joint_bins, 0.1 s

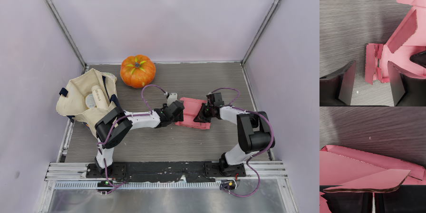R joints 8 91 40 -12 -21 32, 286 -188 17, 37 41 -84, -22 -84 -50, 0. L joints -56 112 68 -4 -22 -45, 300 -71 48, 66 -31 -69, -15 -95 28, 56. Camera -168 12 962, 50 1 -87, -1 -100 -2

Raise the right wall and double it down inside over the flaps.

128 128 128 128 128 128 0 128 129 128 129 128 128 164
